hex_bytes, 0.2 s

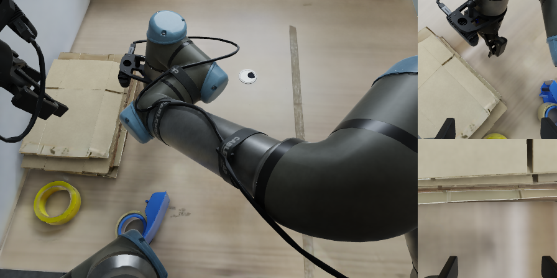R -165 744 452, -27 96 -1, 10 4 99, 87. L -284 455 308, 24 95 20, 65 0 -76, 88. Camera 796, -1 90 43, 100 1 0

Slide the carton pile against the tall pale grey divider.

6E0829669810A3C809000800800800800800800000
